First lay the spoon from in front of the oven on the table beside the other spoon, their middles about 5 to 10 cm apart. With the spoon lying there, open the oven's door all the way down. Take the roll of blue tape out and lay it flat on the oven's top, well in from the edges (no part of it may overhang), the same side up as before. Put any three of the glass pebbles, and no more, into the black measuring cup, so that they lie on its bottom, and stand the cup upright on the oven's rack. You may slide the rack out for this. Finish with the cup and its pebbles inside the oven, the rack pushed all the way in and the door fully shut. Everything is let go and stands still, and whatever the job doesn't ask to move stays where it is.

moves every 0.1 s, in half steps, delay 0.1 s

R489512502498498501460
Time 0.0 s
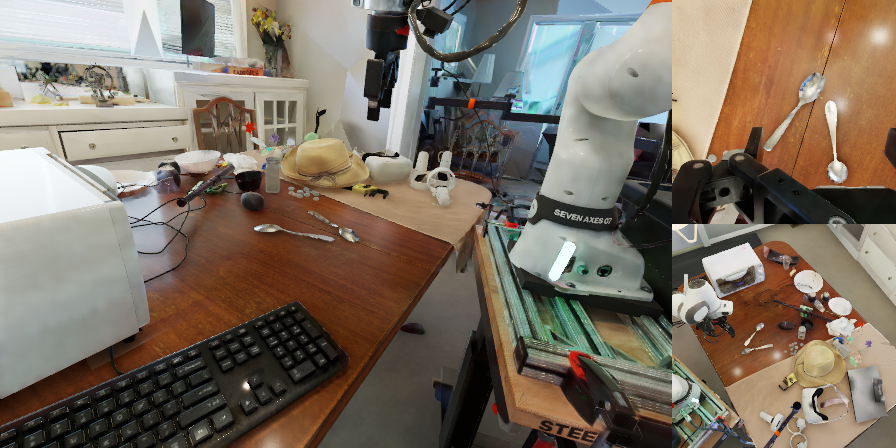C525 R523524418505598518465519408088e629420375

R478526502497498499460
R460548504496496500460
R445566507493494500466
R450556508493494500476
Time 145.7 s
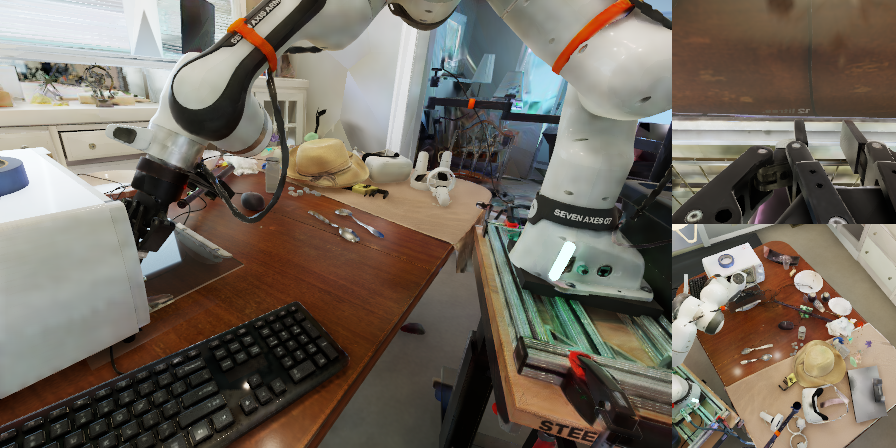C525 R420582362468587461577500437031e537465404

R476494473
R476492473
R474492471
R473492470
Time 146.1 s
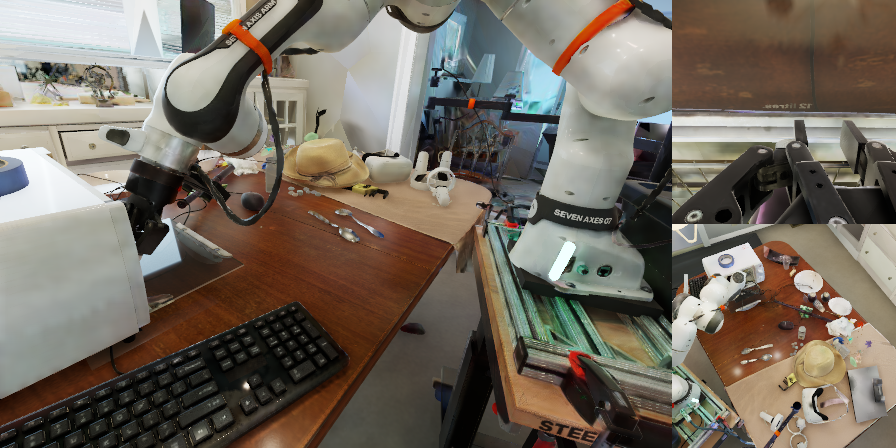C525 R419583360469587461577500437031e536466402

R472492468
R474492471
R479492475
R483492480
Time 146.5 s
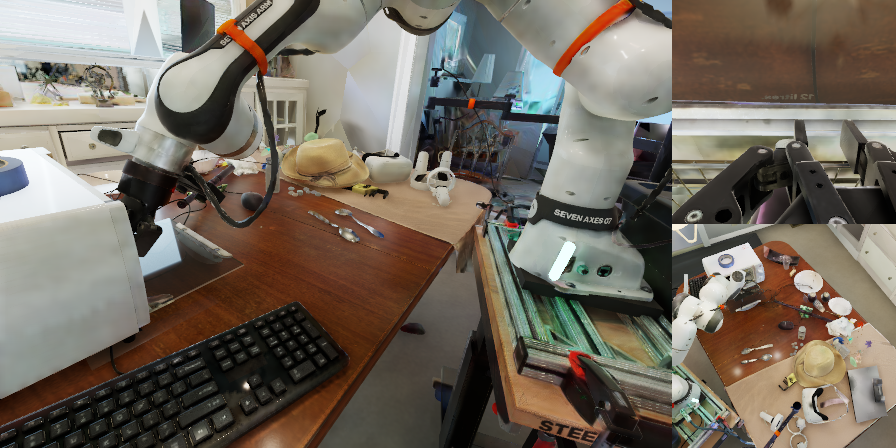C525 R417583358469587461577499437031e535467401

R485492484
R486492485
R486492485
R486492485
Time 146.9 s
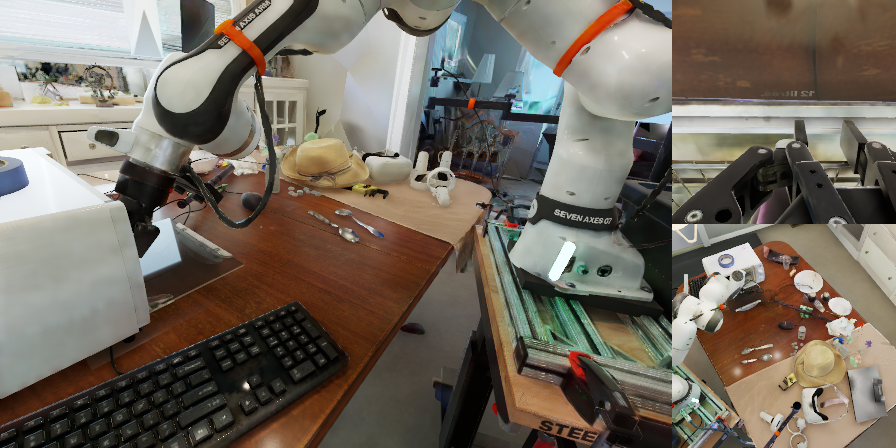C525 R417583357469587461577499437031e535468400

R490492488
R493492493
R496492498
R497492499
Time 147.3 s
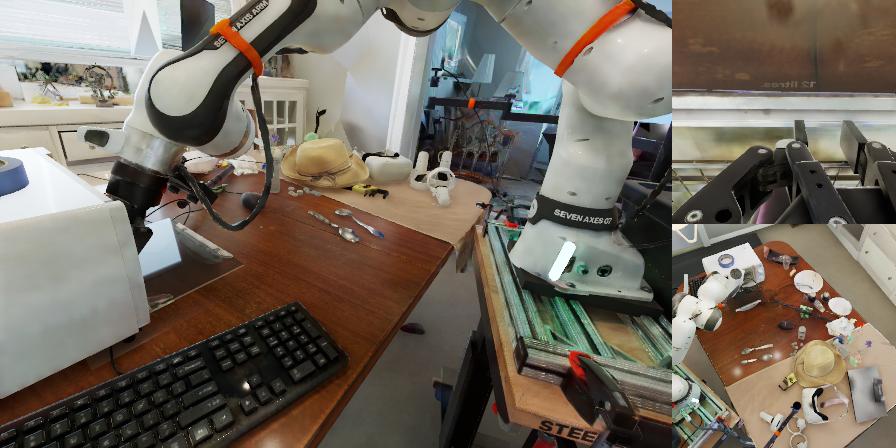C525 R415583356470588463577500436031e534469398

R497492499
R497492499
R497492499
R497492499
R497492499
R497492499
R497492499
R497492499
R506486510
R516482521
R533470541
R552460559498502501500
R579460571490512495500
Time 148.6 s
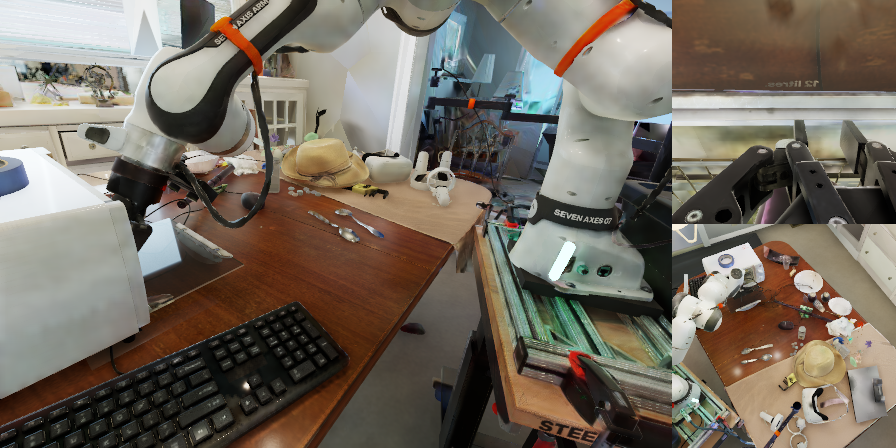C525 R415581357469587463576499435031e535467400

R602468575482520487500
R617490568476528482500
R620506558474532478500
R617514546473536477500
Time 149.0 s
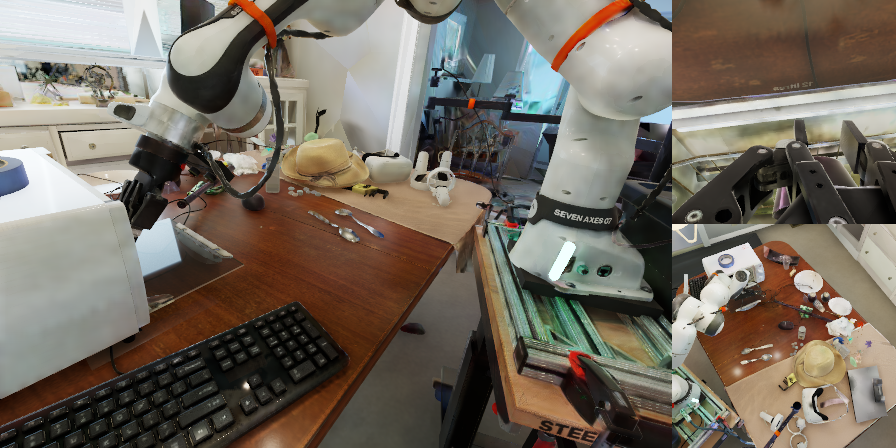C525 R420574365468584457568489428031e540461407

R612516538473538477500
R608514535473538477500
R606512536472538478500
R605512537470538476500
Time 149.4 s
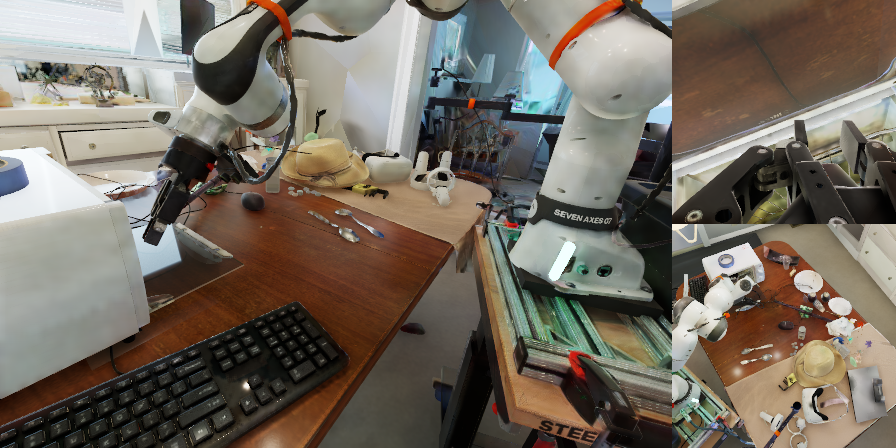C525 R429574368467580449552470420031e545458415

R605512537472538475500
R605512537472538475500
R604512533473538477500
R604512533473538477500
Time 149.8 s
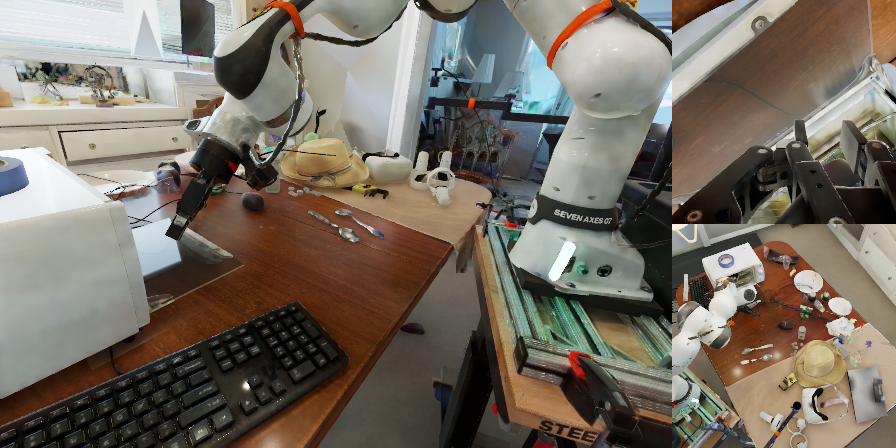C525 R437573372464574442532452419031e551456423

R603512531473538477500
R602514530472538475500
R601514528472538475500
R600516526472538475500
